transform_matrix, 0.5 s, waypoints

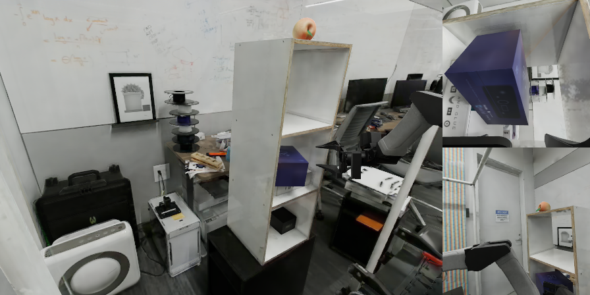R 580 -219 -120, 76 63 -18, 22 1 98, 74. Camera 88 553 239, 79 -48 -38, -51 -86 3
matrix: -0.615 0.222 0.756 0.580 0.777 0.010 0.629 -0.219 0.132 0.975 -0.179 -0.120; gripper: 0.074

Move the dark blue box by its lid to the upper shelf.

matrix: -0.622 0.231 0.748 0.591 0.771 0.013 0.637 -0.218 0.137 0.973 -0.186 -0.128
